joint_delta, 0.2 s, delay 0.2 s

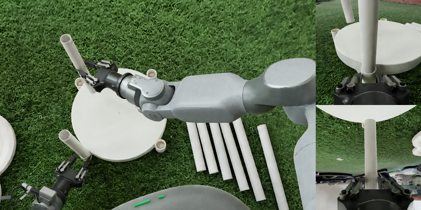R joints 0 70 -80 68 -99 -17 -16, 616 105 225, 68 61 -40, -64 76 7, 28. L joints 71 -69 -18 -62 -4 -14 28, 402 176 25, 66 -53 -53, -62 -78 0, 35. Camera 119 8 1248, 30 -8 -95, -26 -96 0

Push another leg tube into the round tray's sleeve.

R458564527362436418573472 L500500500500500500500465
